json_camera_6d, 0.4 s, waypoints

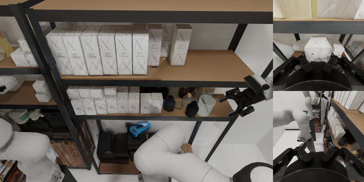R 424 79 740, -77 48 42, 1 -66 76, 85. L -885 -22 976, -2 -29 96, 100 -2 2, 75. Camera 869, 0 -75 -66
{"right": {"position": [0.424, 0.079, 0.740], "rotation": [-0.639, -0.583, -0.502, 0.005, -0.655, 0.755], "gripper": 0.085}, "left": {"position": [-0.885, -0.022, 0.976], "rotation": [-0.010, -0.958, -0.286, 1.000, -0.017, 0.019], "gripper": 0.075}}

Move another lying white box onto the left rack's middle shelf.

{"right": {"position": [0.424, 0.079, 0.740], "rotation": [-0.638, -0.584, -0.501, 0.006, -0.654, 0.756], "gripper": 0.085}, "left": {"position": [-0.739, -0.048, 1.021], "rotation": [0.003, -0.894, -0.448, 1.000, -0.004, 0.014], "gripper": 0.055}}
